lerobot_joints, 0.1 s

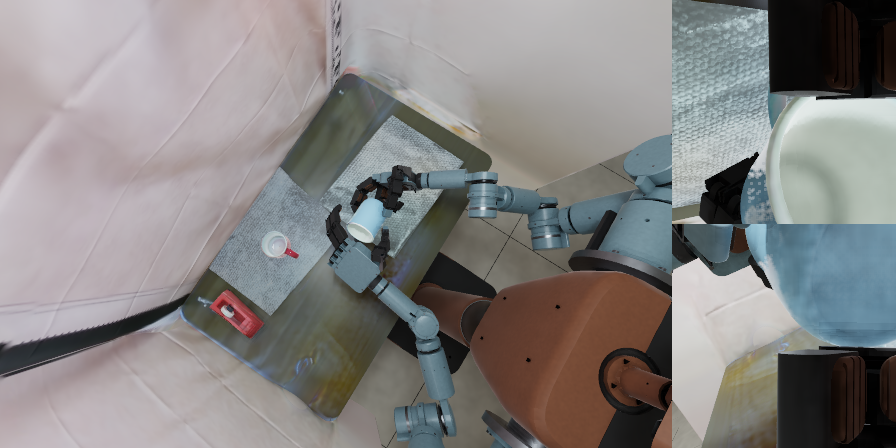R joints 110 -107 58 92 -11 -60 -86, 437 -83 201, -33 94 3, -53 -22 82, 72, tips -68 -63 113, -94 -152 119, -68 -160 116, -14 -82 62, 5 -92 52. L joints -89 -111 -49 78 -81 35 -127, 436 -32 217, -6 -77 -64, 95 15 -27, 117, tips -78 56 118, -106 188 105, -80 199 102, -12 82 61, 8 91 52. Camera 439 97 1059, 8 -11 -99, -84 -55 0
{"right_j1.pos": 109.9, "right_j2.pos": -106.9, "right_j3.pos": 58.3, "right_j4.pos": 92.1, "right_j5.pos": -10.6, "right_j6.pos": -59.6, "right_j7.pos": -85.6, "right_grip.pos": 50, "right_thumb_x.pos": -67.6, "right_thumb_y.pos": -63.5, "right_thumb_z.pos": 113.3, "right_index_x.pos": -94.1, "right_index_y.pos": -152.0, "right_index_z.pos": 118.6, "right_middle_x.pos": -68.4, "right_middle_y.pos": -159.9, "right_middle_z.pos": 116.0, "right_ring_x.pos": -14.2, "right_ring_y.pos": -81.7, "right_ring_z.pos": 61.9, "right_little_x.pos": 5.4, "right_little_y.pos": -91.9, "right_little_z.pos": 52.3, "left_j1.pos": -89.3, "left_j2.pos": -110.6, "left_j3.pos": -48.5, "left_j4.pos": 78.3, "left_j5.pos": -80.9, "left_j6.pos": 35.3, "left_j7.pos": -127.2, "left_grip.pos": 80, "left_thumb_x.pos": -77.9, "left_thumb_y.pos": 56.4, "left_thumb_z.pos": 117.8, "left_index_x.pos": -105.6, "left_index_y.pos": 187.9, "left_index_z.pos": 104.8, "left_middle_x.pos": -80.2, "left_middle_y.pos": 198.9, "left_middle_z.pos": 101.9, "left_ring_x.pos": -12.1, "left_ring_y.pos": 82.2, "left_ring_z.pos": 60.6, "left_little_x.pos": 8.4, "left_little_y.pos": 91.3, "left_little_z.pos": 52.4}

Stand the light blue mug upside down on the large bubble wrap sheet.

{"right_j1.pos": 109.9, "right_j2.pos": -106.9, "right_j3.pos": 58.3, "right_j4.pos": 92.1, "right_j5.pos": -10.6, "right_j6.pos": -59.6, "right_j7.pos": -85.6, "right_grip.pos": 14, "right_thumb_x.pos": -67.8, "right_thumb_y.pos": -63.4, "right_thumb_z.pos": 113.4, "right_index_x.pos": -94.1, "right_index_y.pos": -152.1, "right_index_z.pos": 118.6, "right_middle_x.pos": -68.2, "right_middle_y.pos": -159.5, "right_middle_z.pos": 116.0, "right_ring_x.pos": -14.2, "right_ring_y.pos": -81.6, "right_ring_z.pos": 61.7, "right_little_x.pos": 5.4, "right_little_y.pos": -92.0, "right_little_z.pos": 52.7, "left_j1.pos": -86.9, "left_j2.pos": -110.4, "left_j3.pos": -50.6, "left_j4.pos": 84.5, "left_j5.pos": -85.7, "left_j6.pos": 32.3, "left_j7.pos": -119.4, "left_grip.pos": 81, "left_thumb_x.pos": -77.7, "left_thumb_y.pos": 56.9, "left_thumb_z.pos": 117.5, "left_index_x.pos": -105.5, "left_index_y.pos": 187.6, "left_index_z.pos": 105.0, "left_middle_x.pos": -80.0, "left_middle_y.pos": 198.5, "left_middle_z.pos": 102.1, "left_ring_x.pos": -12.1, "left_ring_y.pos": 82.4, "left_ring_z.pos": 61.0, "left_little_x.pos": 8.4, "left_little_y.pos": 91.5, "left_little_z.pos": 52.8}
